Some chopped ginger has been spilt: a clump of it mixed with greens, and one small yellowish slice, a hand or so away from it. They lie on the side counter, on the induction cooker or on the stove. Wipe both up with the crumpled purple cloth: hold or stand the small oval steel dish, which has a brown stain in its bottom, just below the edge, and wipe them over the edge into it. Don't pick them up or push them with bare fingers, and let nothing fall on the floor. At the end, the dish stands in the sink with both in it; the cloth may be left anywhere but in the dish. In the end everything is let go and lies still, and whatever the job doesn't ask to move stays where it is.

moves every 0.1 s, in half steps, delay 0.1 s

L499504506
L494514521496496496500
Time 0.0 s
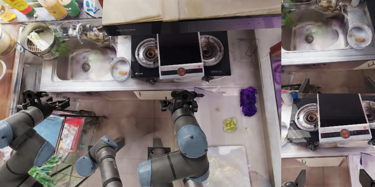C579 R525674274500586551600502496088 L386676276502588548600500496087

L488532547492494495500
L487558577487488491500
L490586611481484490500
L501614643479478490500
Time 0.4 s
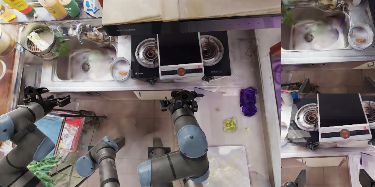C579 R525674274500586551600502496088 L384679281503589546600497498087

L521646669475474492500
L547676687473472494500
L547644648480478496500
L572664650482476500500
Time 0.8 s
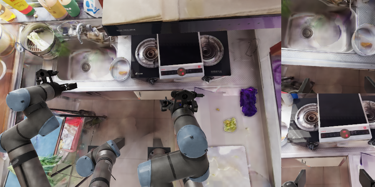C579 R525674274500586551600502496088 L386695300503593537599494508087

L597682646484474501500
L584648613488480501500
L606670613488478503500
L624682604488478505500
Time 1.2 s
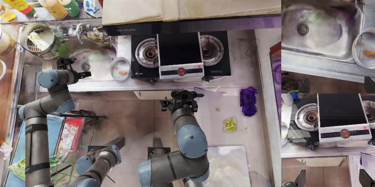C579 R525674274500586551600502496088 L395715317500595530598494518087

L641694596491476507500
L615654570493482507500
L611644556495484507500
L598624542497486506500
